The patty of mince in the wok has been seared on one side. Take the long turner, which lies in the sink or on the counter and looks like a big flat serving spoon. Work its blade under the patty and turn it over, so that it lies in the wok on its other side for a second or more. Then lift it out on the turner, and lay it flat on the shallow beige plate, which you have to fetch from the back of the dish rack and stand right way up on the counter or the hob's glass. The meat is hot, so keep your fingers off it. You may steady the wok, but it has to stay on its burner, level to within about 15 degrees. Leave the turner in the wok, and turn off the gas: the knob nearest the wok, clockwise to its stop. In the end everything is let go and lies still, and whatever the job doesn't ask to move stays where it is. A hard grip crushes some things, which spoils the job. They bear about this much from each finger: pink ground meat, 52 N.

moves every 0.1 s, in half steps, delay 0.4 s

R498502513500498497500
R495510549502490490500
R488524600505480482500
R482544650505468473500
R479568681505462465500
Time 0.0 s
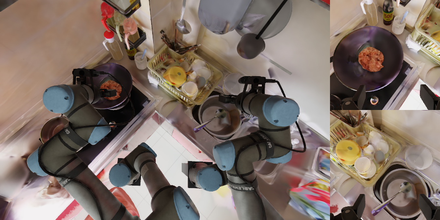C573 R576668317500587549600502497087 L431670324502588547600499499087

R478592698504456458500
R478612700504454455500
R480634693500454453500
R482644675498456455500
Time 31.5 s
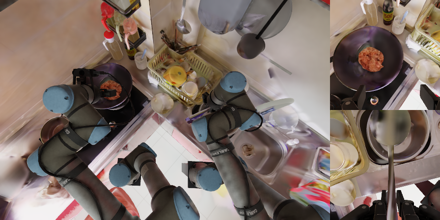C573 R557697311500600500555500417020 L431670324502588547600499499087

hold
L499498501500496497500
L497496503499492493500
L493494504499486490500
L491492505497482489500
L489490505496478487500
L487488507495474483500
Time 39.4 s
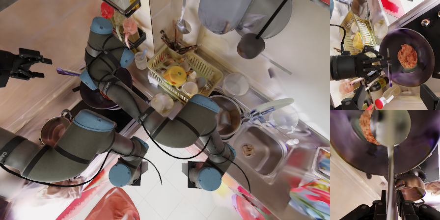C573 R403686350452584476543499410020 L380649339555580525428560466087

L514518506501500501465
L513516505501500501475
L513514505500500500484
L514516506
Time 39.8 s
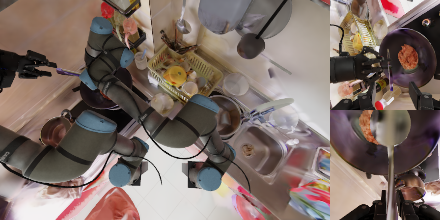C573 R402686350452584476543499410020 L382652340555580525428560466052

L513514505
L511514506
L510512504
L508510503
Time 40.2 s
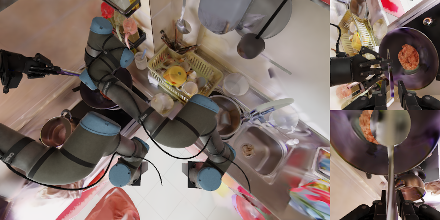C573 R402686350452584476543499410020 L385655341555580525427560466022

L507508502
L507508502
L507508504
L506508503
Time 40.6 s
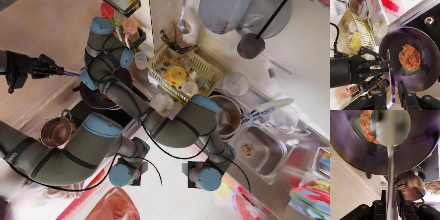C573 R402686350452584476543499410020 L386658342555580525428560466022

L506506503
L507506502
L507504502
L504504502
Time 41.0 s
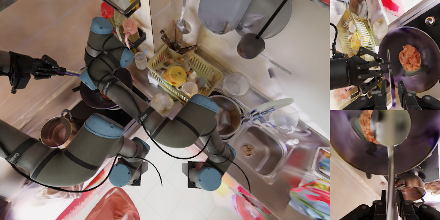C573 R402686350452584476543499410020 L387659343555580525428560466022

L504504502
L504504502
L504504502
L504504502
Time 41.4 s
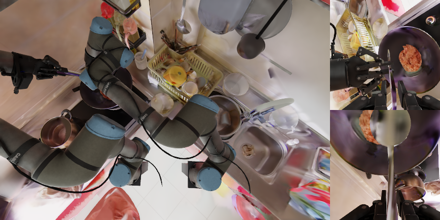C573 R402686350452584476543499410020 L388660343555580525428560466022

L504504502
L504504502
L504502502
L504504502
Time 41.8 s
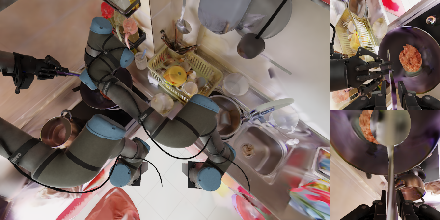C573 R402686350452584476543499410020 L389661343555580525428560466022

L504504502
L503504500
hold
hold
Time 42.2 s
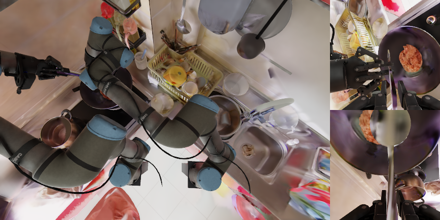C573 R402686350452584476543499410020 L390662344555580525428560466022

hold
hold
L500500500500500500478
L500500500500500500478
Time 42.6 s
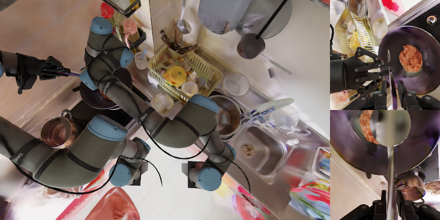C573 R402686350452584476543499410020 L390663344555580525428560466022

L500500500500500500478
L500500500500500500493
L500500500500500500494
L500500500500500500494
L500500500500500500494
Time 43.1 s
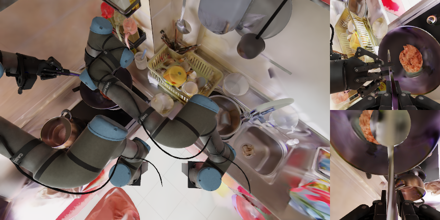C573 R402686350452584476543499410020 L390663344555580525427560466008

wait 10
R500500500500500500522
R500500500500500500522
R500500500500500500522
R500500500500500500515
hold
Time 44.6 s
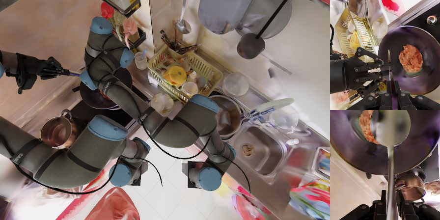C573 R402686350452584476543499410020 L390663344555580525427560466006

hold
hold
hold
hold
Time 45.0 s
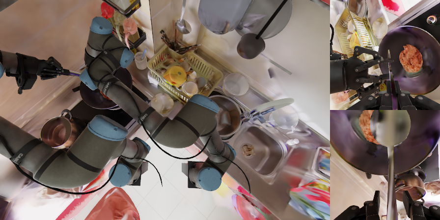C573 R402686350452584476543499410042 L390663344555580525427560466006

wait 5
R507490504
R513480507
R517474509
R517472509
R514480506
R515478505 L489504497
R518480502 L479508492
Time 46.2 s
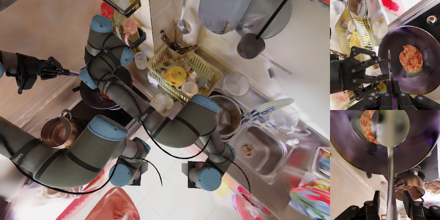C573 R403684350452584476543499410042 L390663344555580525427560466006

R524474502 L469510491
R525472501 L469510491
R524472502 L469510491499500501494
R526480495 L473510489
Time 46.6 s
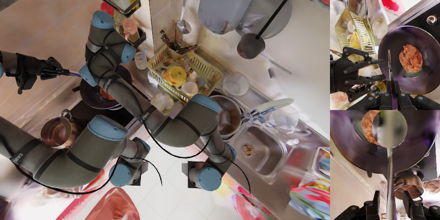C573 R405681351452584476543499410042 L390663344554580525427560466006

R529488489 L476508492
R532494484 L478508494
R532496484 L478508494
R532496484 L476508492500500503494
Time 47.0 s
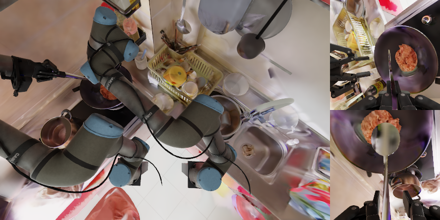C573 R409677351452584476543499410042 L384665342554580525427560466006

R532496484 L476508492
R530494485 L478508494
R520496489 L476510492
R510496496 L472510491
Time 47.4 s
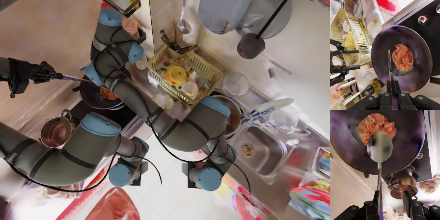C573 R415676349452584476543499410042 L380666340554581525427559466006

R503496500 L468512489
R503496500 L468512489
R503496500 L471510489499500501494
L471510489
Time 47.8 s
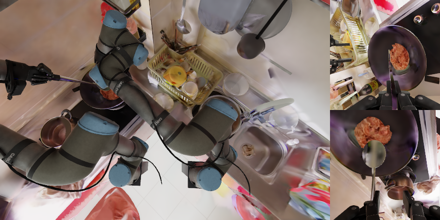C573 R419676346452584476543499410042 L376668339553581525426558466006

L472510491
L470510492
L473508492
L476508492499500501494
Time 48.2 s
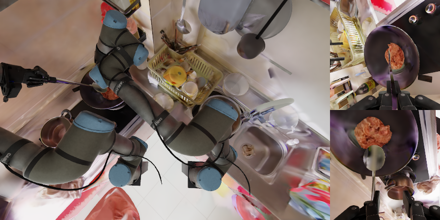C573 R419676346452584476543499410042 L371669337553581525426558466006

L480508494
L485506495
L485506495
L485506495
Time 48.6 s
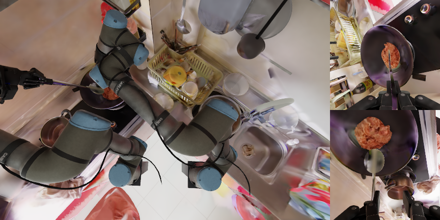C573 R419675346452584476543499410042 L366671336552582524426558465006

L485506495
L486504497
L487504495
L489504497
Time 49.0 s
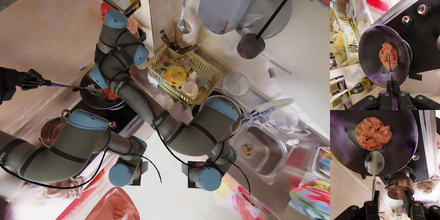C573 R419675346452584476543499410042 L363672335552582524426557465006

L490504496500500503494
L492504497
L492504497
L492502497
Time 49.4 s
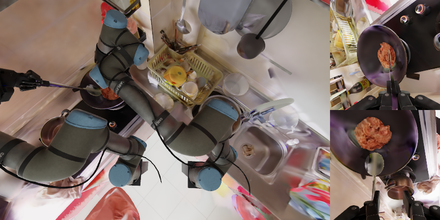C573 R419675346452584476543499410042 L361673334552582524426557465006

L492502497
L493502498
L494502497
L493504498
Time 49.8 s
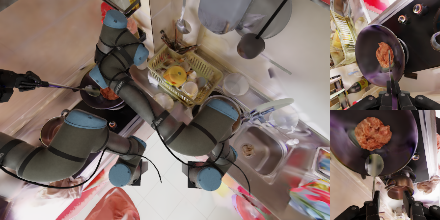C573 R419675346452584476543499410042 L360673334551583524425556465006

L494502497
L496502498
L494502497
L493502498
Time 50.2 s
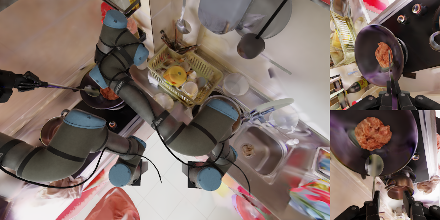C573 R419675346452584476543499410042 L359674333551583524425556465006

L493502498
L493502498
L496502498
hold
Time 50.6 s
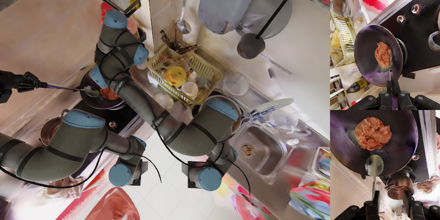C573 R419675346452584476543499410042 L358674333551583524425556465006

hold
hold
hold
R501506501503496500500
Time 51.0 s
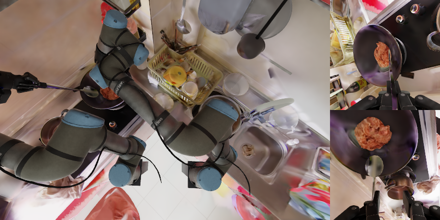C573 R419675346452584476543499410042 L357674333551583524425556465006

R508522503510492502500
R521544505520482503500
R534566504530476505500
R545582501537468504500
R557596498541464502500
R565602493544460502500
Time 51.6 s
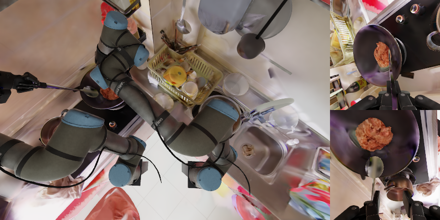C573 R420678346452585477546502411042 L357674333551583524425556465006

R572602489545460501500
R578598483544462500500
R577590482540464498500
R568576479533468497500
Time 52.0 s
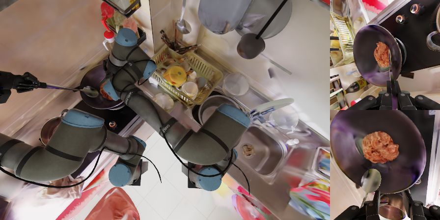C573 R429693346454588488562523425042 L357674333551583524425556465006

R556560483526476498500
R536536488517486498500
R514516495507494499500
hold
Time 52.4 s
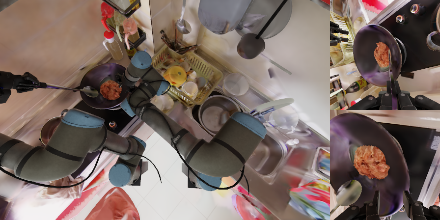C573 R443711343455589500578539451042 L357674333551583524425556465006

hold
hold
hold
R494508503 L499506499
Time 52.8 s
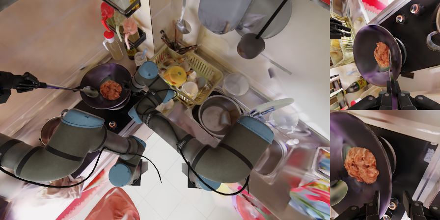C573 R449717342456590505582542461042 L357674333551583524425556465006

R491516503 L497512497
R490520501 L497516497
R492520500 L499514499
R494518500 L499512499
R494516500 L499510499499500499494
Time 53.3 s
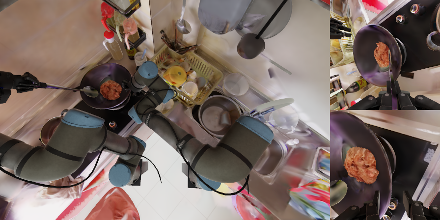C573 R449718342456590505582542461042 L357675333551583524425556465006

R494516500 L499510499
R494516500 L499512499
R496514501 L499512499
R497512500 L499510499
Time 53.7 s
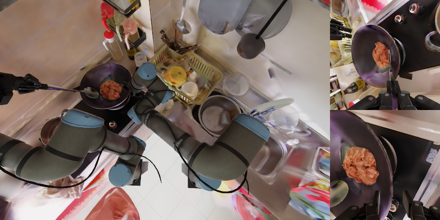C573 R447720342456590505582542462042 L356678332551583524425556465006

R497512500 L499508499
R497512500 L500508500501500499494
R497510500 L501508499
R497510500 L500506500
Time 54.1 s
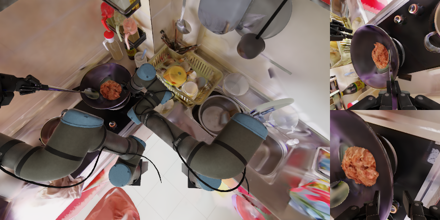C573 R446722342456590505582542462042 L356680332552582523425557465006

R497510500 L499508499
R497510500 L499506499
R497508500 L500506500
R497508500 L500504500
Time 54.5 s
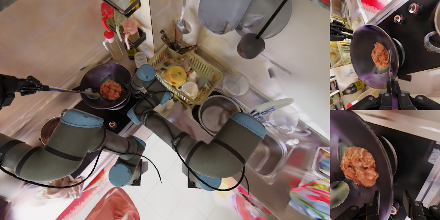C573 R446724342456590505582542462042 L356681332552582524426557465006

R497508500 L500504500
R497508500 L500506500
R499508499 L500506500
R499508499 L499506499
